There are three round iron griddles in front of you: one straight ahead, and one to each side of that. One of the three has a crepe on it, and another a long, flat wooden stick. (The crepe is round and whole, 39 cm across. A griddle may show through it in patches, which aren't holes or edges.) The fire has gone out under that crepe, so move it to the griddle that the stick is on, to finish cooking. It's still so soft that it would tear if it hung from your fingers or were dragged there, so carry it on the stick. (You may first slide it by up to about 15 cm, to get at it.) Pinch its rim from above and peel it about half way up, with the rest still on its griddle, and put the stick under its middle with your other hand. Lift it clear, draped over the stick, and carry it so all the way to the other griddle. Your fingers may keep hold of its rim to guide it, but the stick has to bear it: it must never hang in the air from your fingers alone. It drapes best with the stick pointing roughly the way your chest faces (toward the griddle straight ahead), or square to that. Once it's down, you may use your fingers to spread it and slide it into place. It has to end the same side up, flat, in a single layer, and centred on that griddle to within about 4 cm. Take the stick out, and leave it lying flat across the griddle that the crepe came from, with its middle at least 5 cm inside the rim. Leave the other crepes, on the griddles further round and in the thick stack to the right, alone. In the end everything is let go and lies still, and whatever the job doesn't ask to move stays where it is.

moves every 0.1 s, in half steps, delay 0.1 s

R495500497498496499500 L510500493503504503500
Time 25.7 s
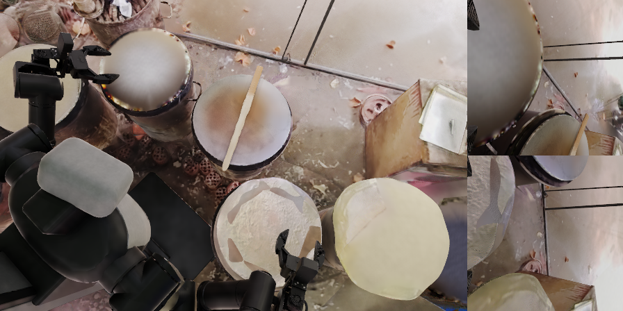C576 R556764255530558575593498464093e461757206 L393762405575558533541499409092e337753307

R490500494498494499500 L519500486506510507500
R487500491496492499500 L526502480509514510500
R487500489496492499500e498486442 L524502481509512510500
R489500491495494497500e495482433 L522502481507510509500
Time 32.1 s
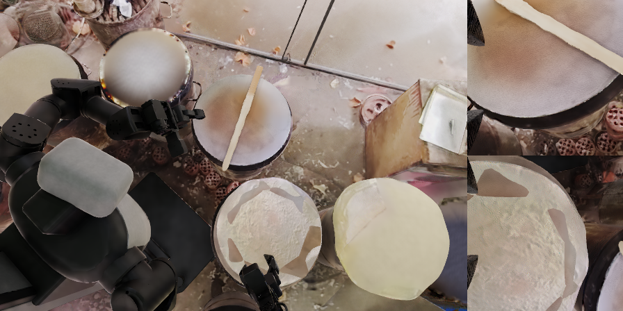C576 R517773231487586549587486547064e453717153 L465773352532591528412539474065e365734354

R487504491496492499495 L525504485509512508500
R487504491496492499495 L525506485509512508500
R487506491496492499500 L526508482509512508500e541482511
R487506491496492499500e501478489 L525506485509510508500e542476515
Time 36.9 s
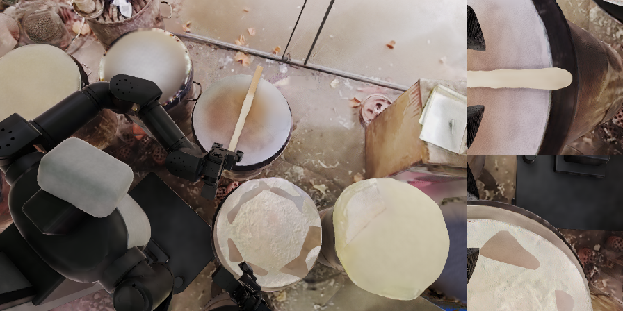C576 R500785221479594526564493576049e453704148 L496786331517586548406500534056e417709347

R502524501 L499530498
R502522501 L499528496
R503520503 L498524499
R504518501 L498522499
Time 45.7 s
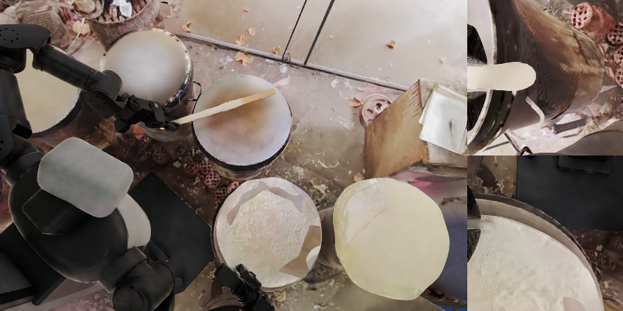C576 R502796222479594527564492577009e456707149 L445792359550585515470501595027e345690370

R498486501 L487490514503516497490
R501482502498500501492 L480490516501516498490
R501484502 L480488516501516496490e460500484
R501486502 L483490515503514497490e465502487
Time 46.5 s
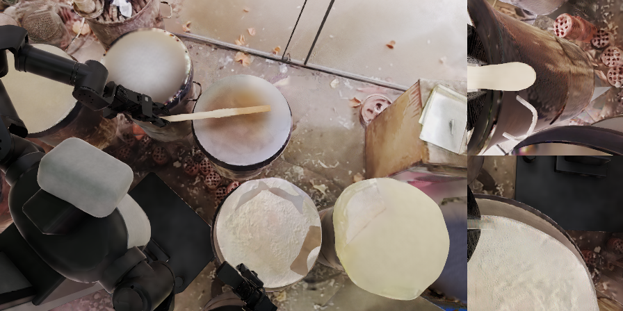C576 R502789222477594525564495577009e457706149 L435792362552585503493501600027e333689366

R503488503 L490490515503510497490
R503486503 L487490512501512498490
R504480505498502501492 L484490509501520498490
R506476507 L477492513503522497490
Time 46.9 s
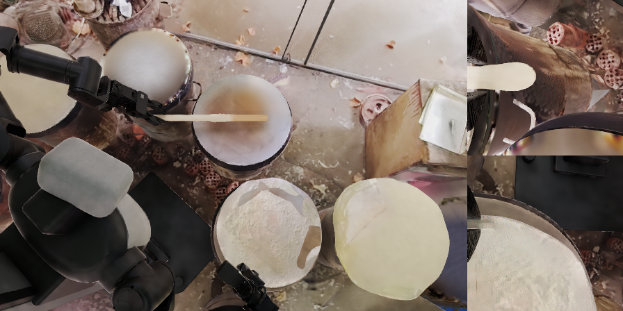C576 R502786223477594525564495577009e457706149 L431791363553585496504501600027e328688363

R504480507 L483492513503518497490
R506478507 L482492511501518498490
R507474509498500501492 L483490507501524498490
R509472510 L477492508503524497490
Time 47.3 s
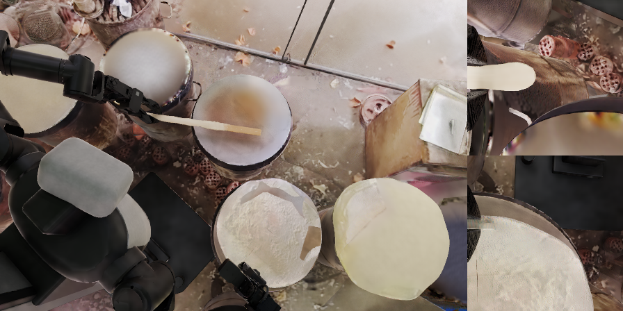C576 R503782224477594524564496576009e458706149 L425791363551585488520502598027e324689360

R507482509 L490492509503514497490
R507482509e516484498 L491494507501514498490
R507478510e522480498 L490492503501522498490
R507474509498500501492 L483494505503524497490
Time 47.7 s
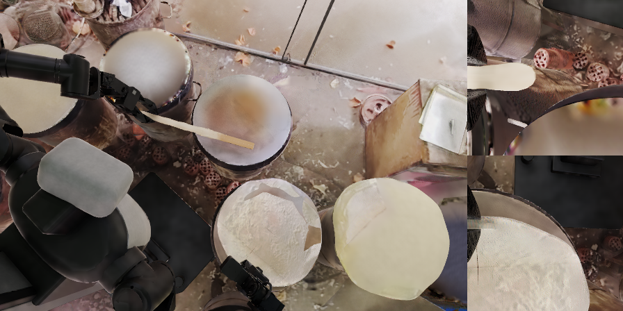C576 R505777226477594524564496576009e461705149 L421791362550585481533502594027e321689358

R504482505 L491492505503516497490
R507482509 L492494502502514499490
R510480512 L491494498502520499490
R512476513500500500492e530480502 L491494498503524497490
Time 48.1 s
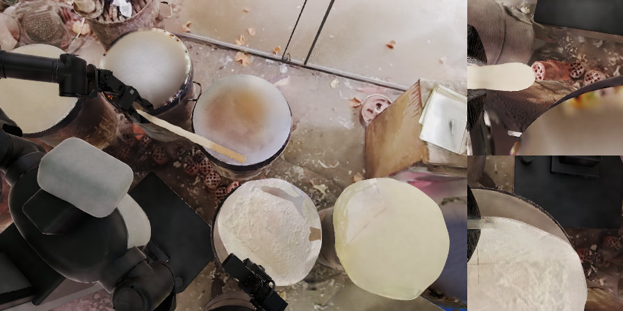C576 R506773228476594523565497576009e464703149 L418791361547585474546502589027e319689357

R509480510e527476501 L494494500503518497490
R509482508 L493496496502518499490
R509480510498500501492 L493496491502520499490
R512476513 L495496491501522498490
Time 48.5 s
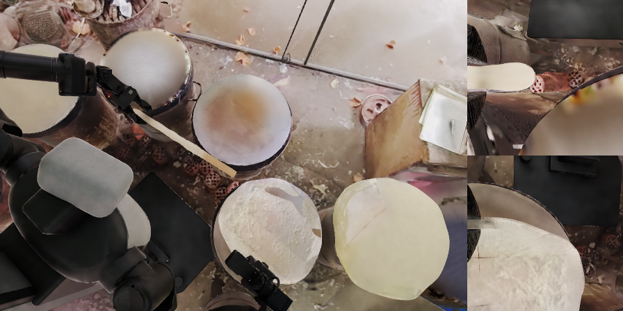C576 R508769230476594523565498576009e469700149 L415791360543585469558501582027e319690357

R512478513 L497496490501520498490
R512480513e526480505 L498498492502518499490
R510482512498500501492e528476504 L502498491502518499490
R509486508 L502498491502516499490
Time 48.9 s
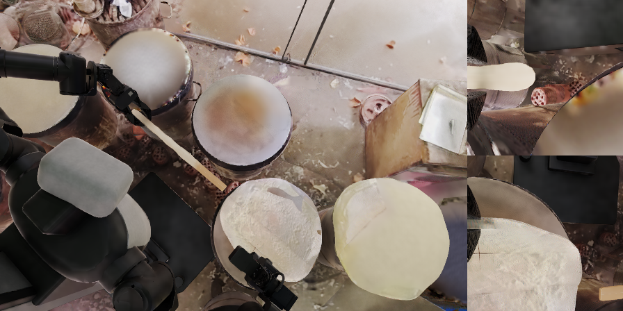C576 R510765233476594523564498577009e473699150 L414791357539584463568501573027e320690358

R508488506 L502498491502514499490
R508488506 L502496493502514499490
R508488506 L503496495502514499490
R507492504e513482501 L503496497502510499490
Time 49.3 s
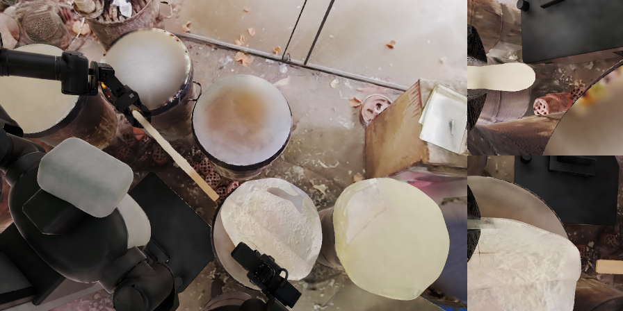C576 R511762234475594522564499577009e477697151 L413791355535584460574501567027e322689359

R507494504e513480502 L503498497502508499490
R504496501 L505498495501508498490
R505494503 L505498495501508498490
R505494505 L505498496502508499490
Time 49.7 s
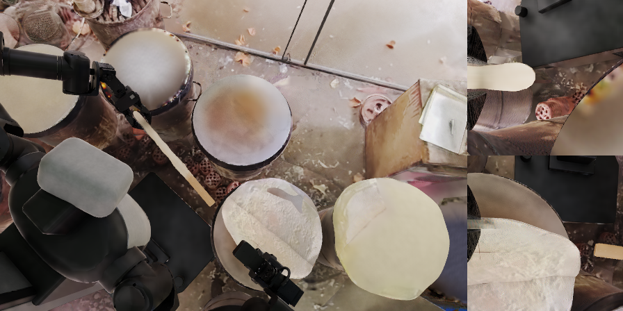C576 R513760235476594522564499577009e479694152 L413791353534584458577500563027e323689360

R505494505 L505496496502510499490
R505492505 L505496496502510499490
R505492505e511484503 L505496496502508499490
R507492504e513482502 L505496495502508499490
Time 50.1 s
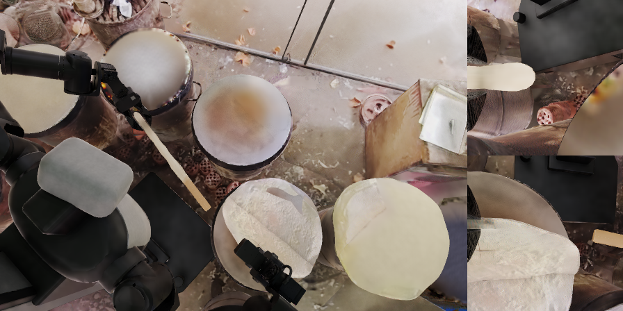C576 R513759237476594522564499577009e480694152 L414791352532584456580501560027e324689360

R506496500 L505496495501508498490
R504496501 L507496494501510498490
R505496503 L505498495502510499490
R505494503 L505498496502508499490
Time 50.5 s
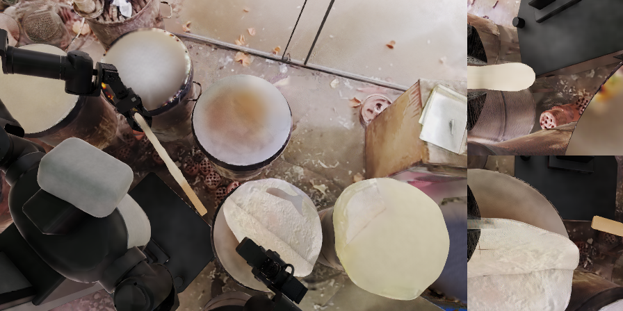C576 R514758237476594522564499577009e482692153 L414791351530584455583500556027e325689361

R505496503499502502492 L503498497502506499490e502508499
Re507490502 Le499508498
Re502490499 L505496505
L505494505
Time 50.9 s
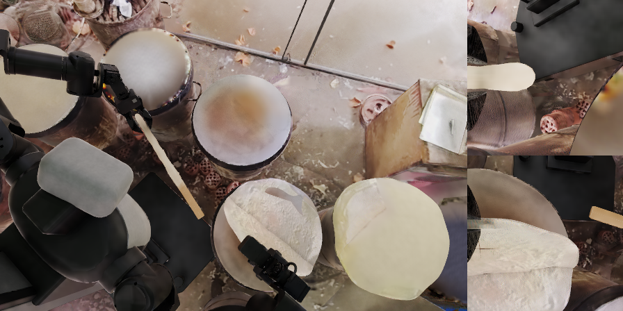C576 R515757238475594522564500576009e483691153 L414791350528584454584501554027e325690361

L505496503
L505496503
L503496503
L502498501
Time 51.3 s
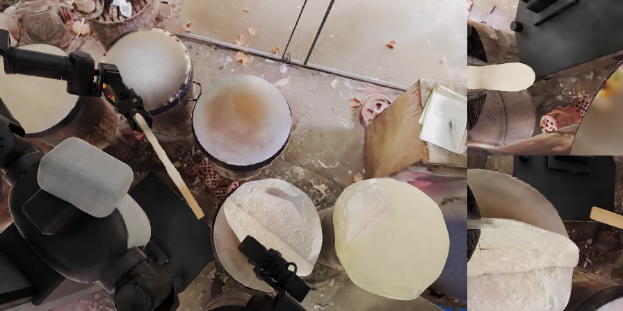C576 R515757238475594522565500576009e483691153 L414791350528584455585500553027e325690361

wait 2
L507498490
L515498479
L520500474498498499490
L520500474
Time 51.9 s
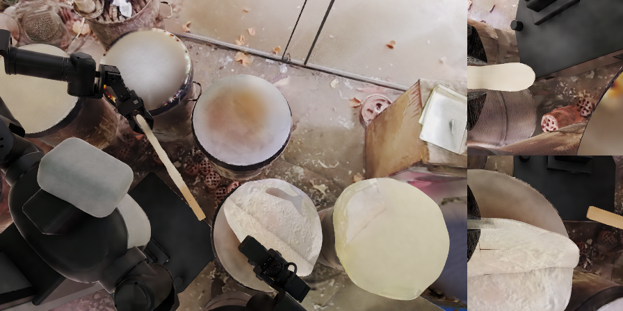C576 R515757238475594521565500576009e483690153 L416790348529584455584500554027e326690362

L515502473
L517502470
L517502470500498500490
Re500488500 L515500471
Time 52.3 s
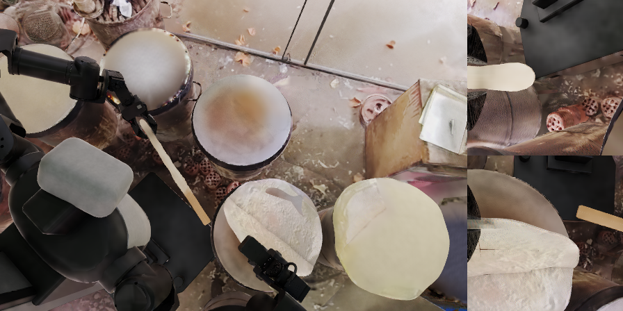C576 R515757238475594521565500576009e483690153 L419791343530584455584500555027e328690363

Re500486500 L509500479
L511500480
L515502479498498501490
L517500472
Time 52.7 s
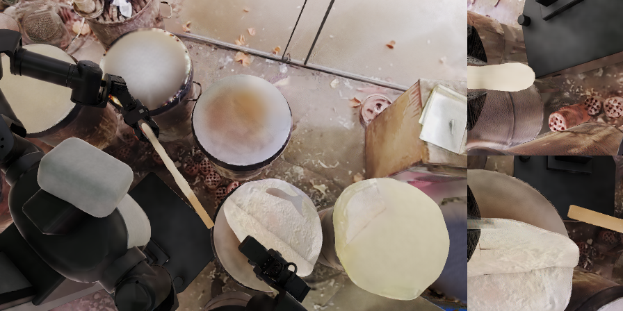C576 R515757238475594521565500576009e484689153 L422791339530584455583500556027e330691364

L517502472498498501490
L517502470
L517502470
L517500472499498498490
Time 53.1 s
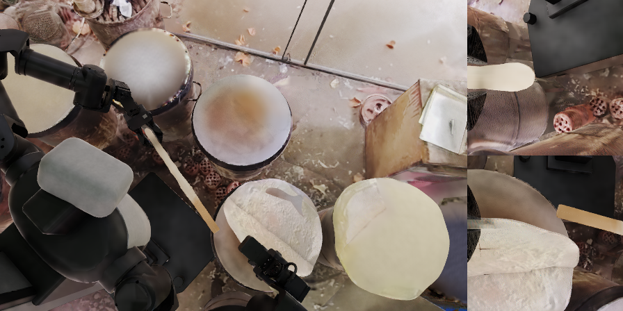C576 R515757238475594521565500576009e484689153 L425791334531584455582500557027e333691365

L517500472e512510505
L509502481
L511500480
Re500488500 L514502477498498501490
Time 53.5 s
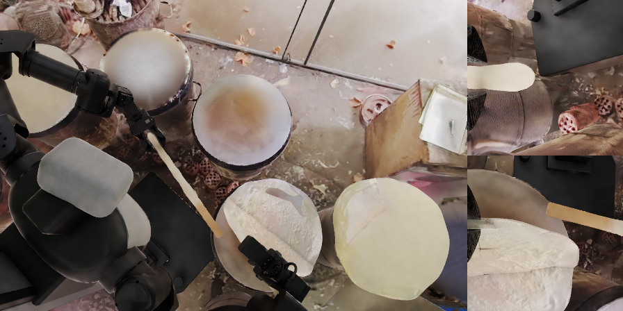C576 R515757238475594521565500576009e484689153 L428791330532583455582499558027e335692366

Re500488500 L517500470
L517502472
L517502472500498500490
L517502472
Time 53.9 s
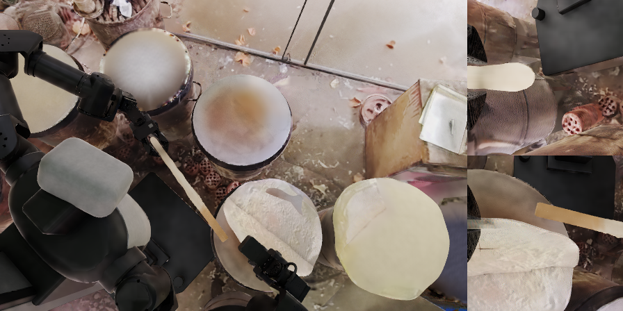C576 R515757238475594522565500576009e484687153 L432791326533583455581500559027e339693368

L517500470
L517500472498500501490
L509500481
L510502483500498500490
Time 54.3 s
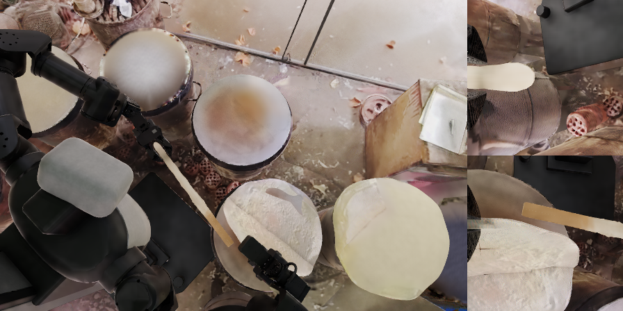C576 R515757238475594521565500576009e484687153 L435791321533583455580500560027e344694369

L515502479
L517500470
L517502472498500499490
L517502472
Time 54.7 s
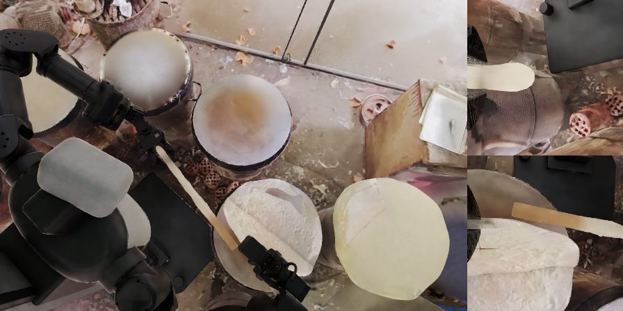C576 R515757238475594521565500576009e484687153 L438791317534583456579500561027e348694370

L517502472500498500490
L518502474
L517500470498500501490e523518502
L509502481e512516499
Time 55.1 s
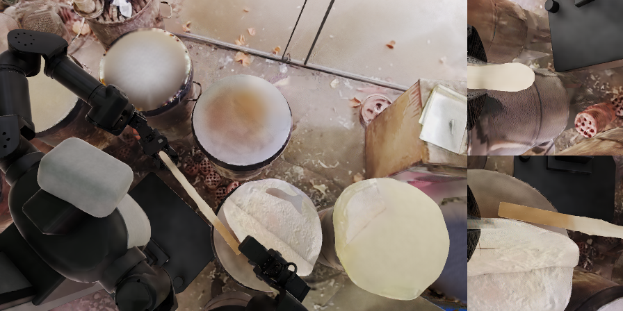C576 R515757238475594521565500576009e484687153 L441792312535583456578500562027e353696371

L511502480498498501490
L515502479
L517500472499498498490
L518502474
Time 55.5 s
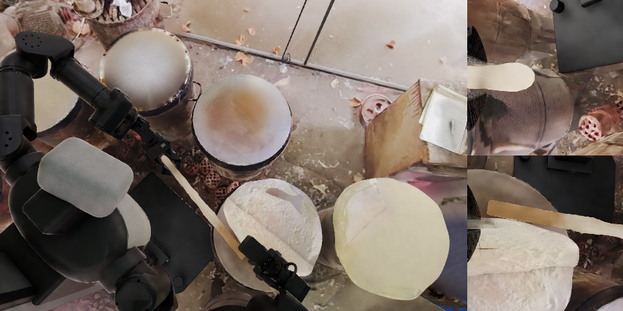C576 R515757238475594521565500576009e484687153 L444792308536582456577500563027e356699371

Re500490500 L515502471
Re500488500 L517502472
L518502476500498500490
L518504476
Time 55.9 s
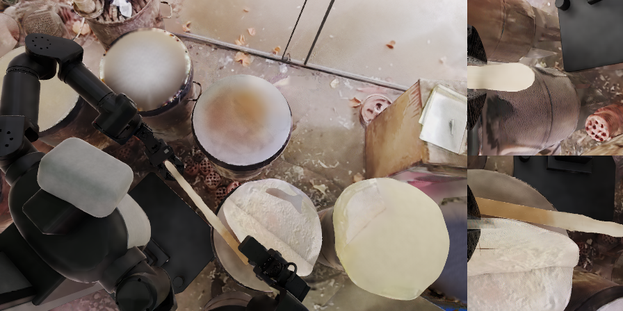C576 R515757238475594521565500576009e484686153 L447792303537582456577500564027e361701371

L512502484
L512502484498498501490
L515504481
L518504476
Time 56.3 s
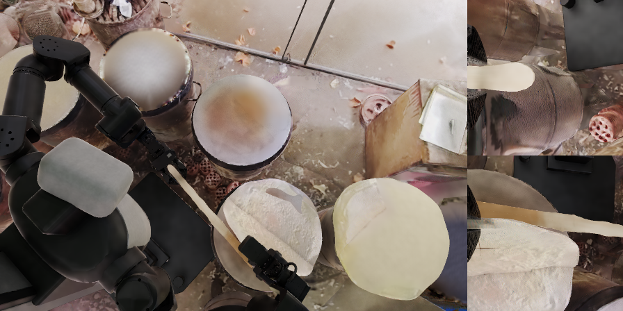C576 R515757238475594521565500576009e484686153 L450792300537582456576500565027e366703371

L518502476500498500490
L518502476
L518502474500498500490
L520504476
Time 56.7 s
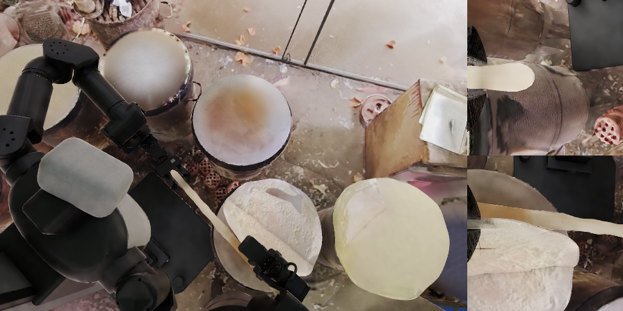C576 R515757238475594521565500576009e484686153 L454792295538582457575500566027e371705370

L520504476499498498490
L512502484
L510504485
L518504482498498501490
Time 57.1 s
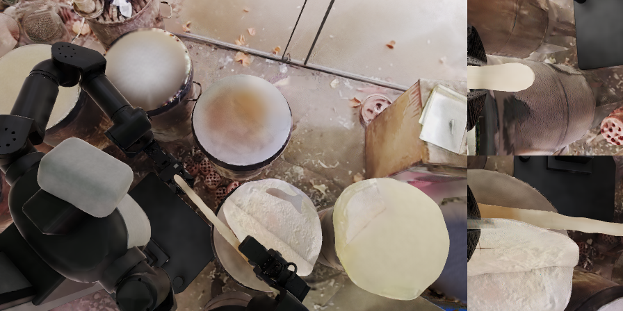C576 R515757238475594521565500576009e484686153 L457793291539581457574499567027e376707369

L521504477498496501490
R498500501 L521504479
L521502477
L523502479500498500490
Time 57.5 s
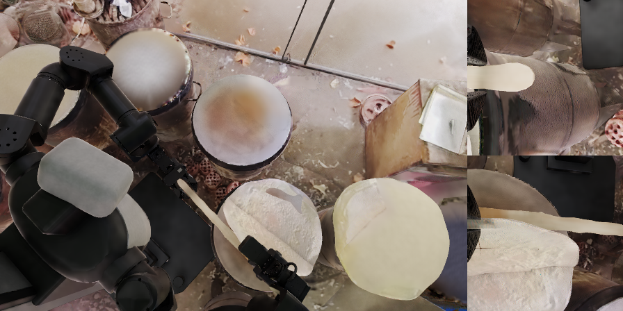C576 R515757238475594522565500576009e484686153 L461793287540581457573500568027e381710367

L523504479
L521504477500496500490
L513502486
R499500498 L516502489
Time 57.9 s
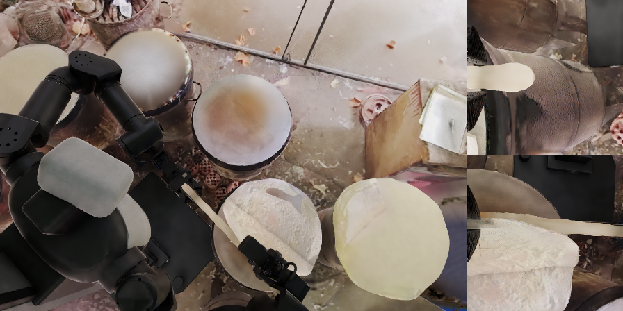C576 R515757238475594522565500576009e484686153 L465793283541581458572500570027e386712365

R499502496 L526506495
R496504495 L531504491500498500490
R496504495 L529504492498496501490e517516487
R496504495 L529504492e517516487
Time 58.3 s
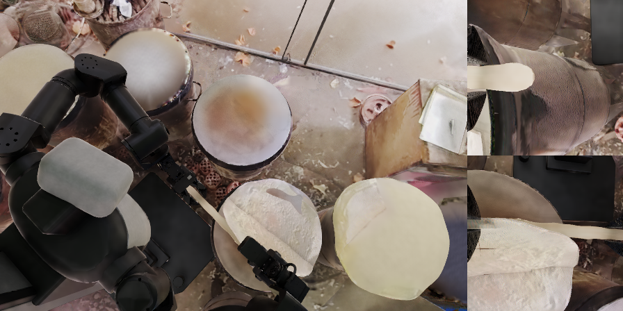C576 R515757237475594522565500576009e483686153 L470794282542581458571500571027e390713363

R497504497 L529506492499498498490
R497504497 L531504491499498498490
R495504495 L526504490
R497504497 L517502495
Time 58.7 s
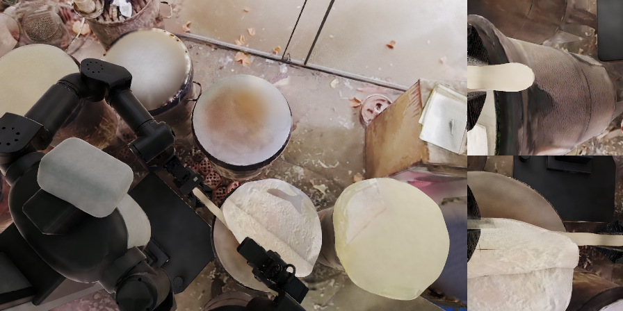C576 R514758237475594522565500576009e483686152 L475795280543580459570500572027e393716361

R497504497 L513500502500498500490
R497504497 L515500510
R497504497 L516500512
R498504499 L516500514
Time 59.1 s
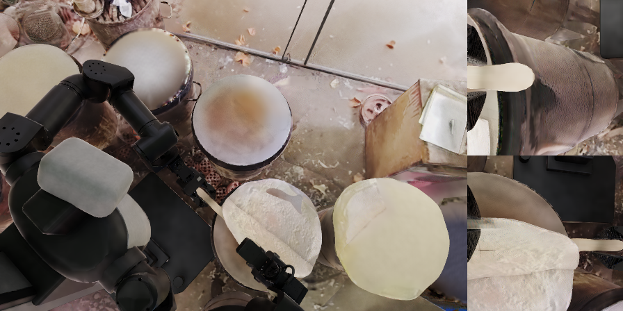C576 R514758236475594522565500576009e482686152 L478795281543580459569500572027e395716360

R498504499 L516498514
R497502497 L516498512
L515498510500498500490
R499502498 L513498511
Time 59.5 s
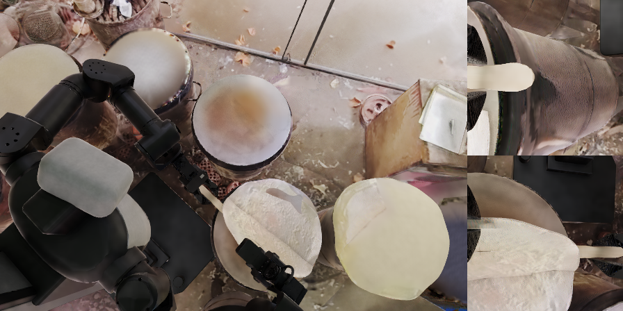C576 R514758236475594522565500576009e482686152 L480795283543580459569500572027e395715360

L511498509
R499502498 L510500507
L513500509
R499502498 L512498507
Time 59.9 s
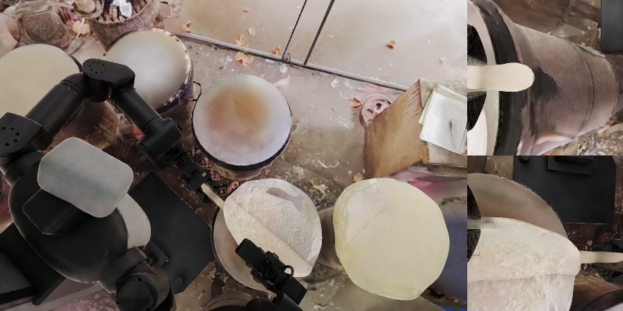C576 R513758236475594522565500576009e482686152 L482795285543580459568500573027e396714360

L511498509
L511498509
R499500498 L511498509
R498500499 L511500509
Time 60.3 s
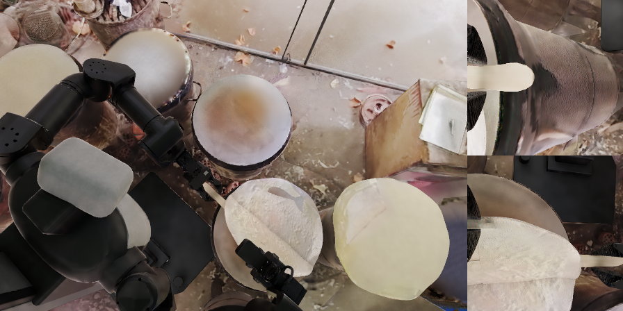C576 R513759236475594522565500576009e481686152 L483795286543580459569500573027e396714360

L511500509
R498502501 L511500509
L510498507499498498490
L507498504
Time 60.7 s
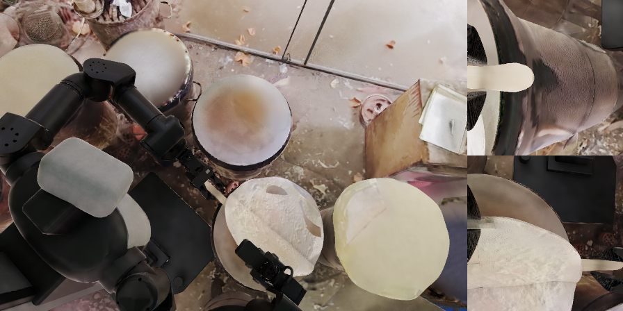C576 R513759236475594522565500576009e481686152 L485795287543580459568500573027e397714360

L503500503
L501502504
L501502504
L501502504
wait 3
R493500491 L501488502
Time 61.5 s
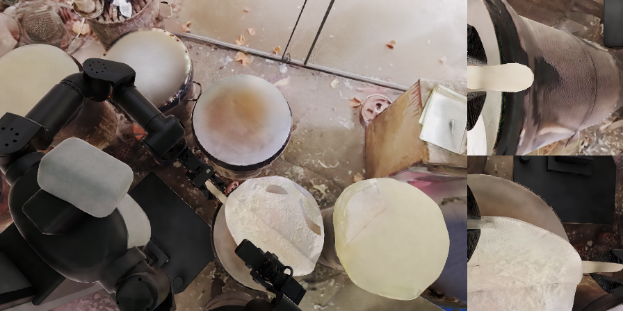C576 R513759236475594522565500576009e481686152 L486794287544580459568500573027e397713360

R489498484 L502476501
R487498483 L504466501499500498490
R485498483 L505464503
R485498483 L502466501497500497490
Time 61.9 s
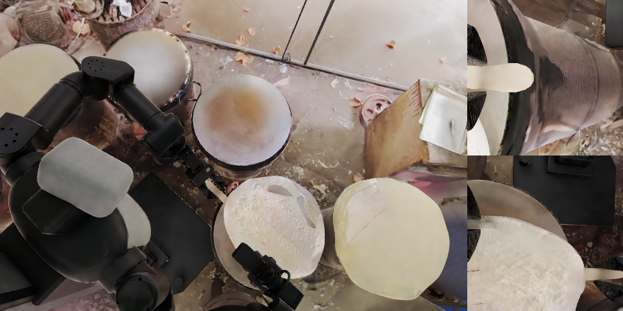C576 R511759233475594522565500576009e477686150 L486791288545580459567500574027e396712361

R487498483 L504464501
R487498483 L502464501
R490498486 L502470501
R491496490502498499492 L502472501499500496490
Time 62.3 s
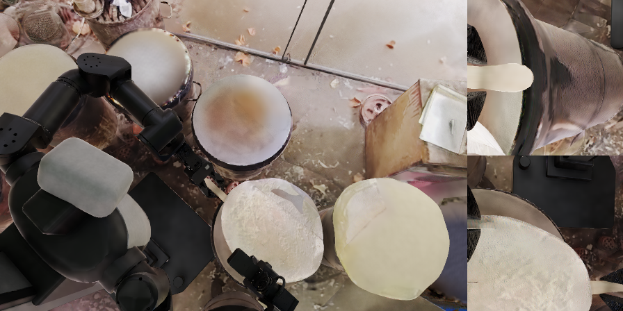C576 R508759230475594522565500576009e473685148 L486785288545579458567501574027e396710362

R491496490 L502470501
R490496488 L504464501
R490496488 L504462501
R493496490 L504464501
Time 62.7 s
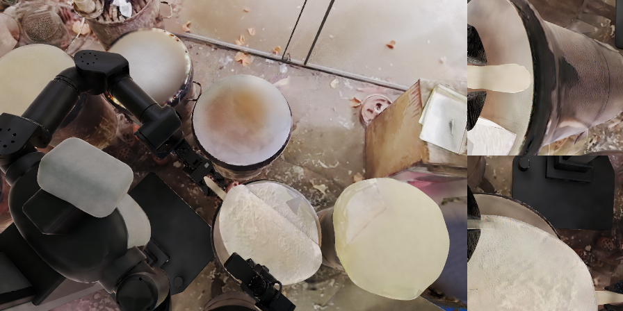C576 R506758228475594522565499576009e469685147 L486780288546578458567501574027e395708363

R493496490501500502492 L504464501499500496490
R490496488 L504464501
R493498490 L502472501
R496498495 L502472501
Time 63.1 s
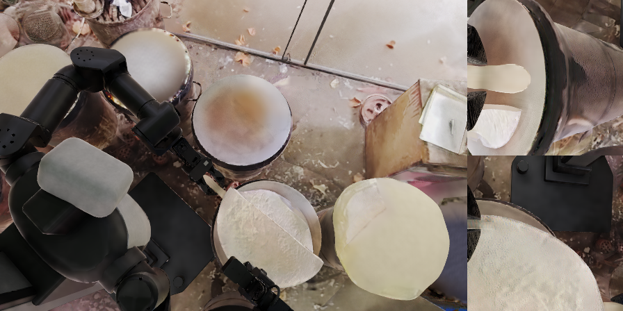C576 R504758226474594523565500576009e466685147 L487774289547577457567500574027e395705364

R499496498 L502468501
R499494498 L502464501499502498490
R499494498 L502464501
R500494500e500488500 L500464500
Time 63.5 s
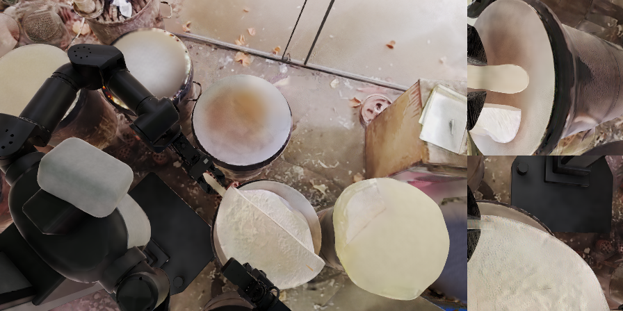C576 R504758225474594523565500576009e465685147 L487768289547577457567500574027e395703365

R500494500e502486499 L502464499499500498490
R499496498502498501492 L504464499
L502472499
R502496499 L502470499
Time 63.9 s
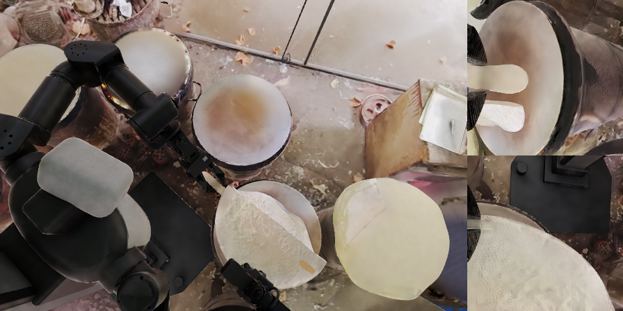C576 R504757225473594523564499577009e465683146 L487763289548576457567501575027e395700366

R500494500 L501468498499502498490
R502494501 L503464497
R502492501 L501464498
R502492501 L500464500499500498490
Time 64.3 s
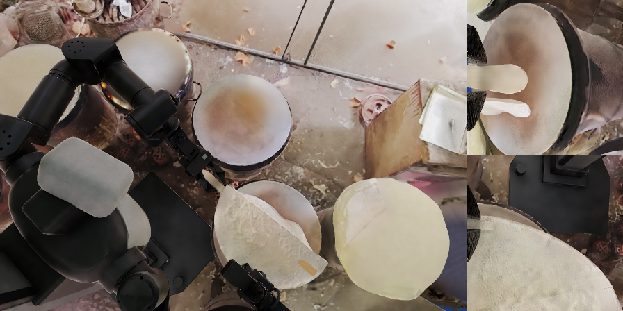C576 R504756225473593523564500577009e465683146 L487757289548576456567501574027e395697366

R503492503 L502464499
R503492503e504490501 L502464499
R502494501501500502492e504488501 L504468499
R502494499 L504472499
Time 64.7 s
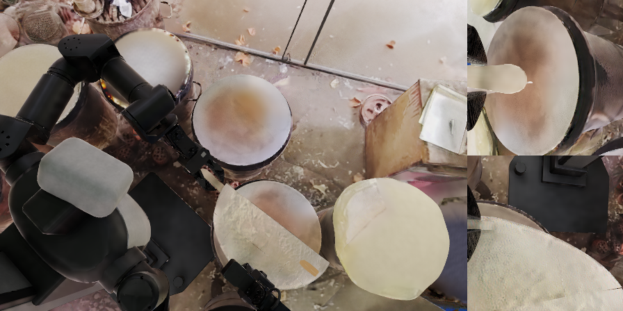C576 R504755225473593524564500576009e465683147 L487752289548576456567501575027e396695366

R504494501 L504474499
R505494503 L504474501499500496490e500496500
R502494501 L504476499e498498501
R502494501 L499480498
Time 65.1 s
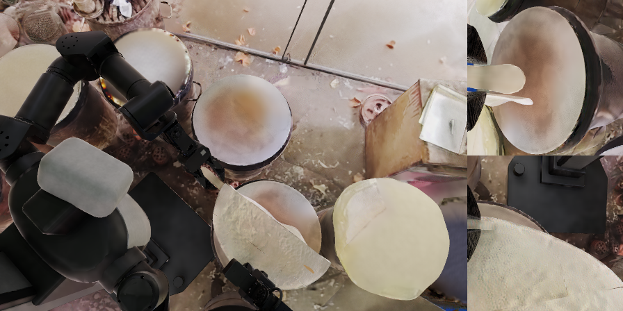C576 R504754225472593524564500576009e466682147 L488747290549575456566501575027e396693367

R502494501 L499484498
R503496503 L500482500
R505496503 L499484498
R503494503 L502484499
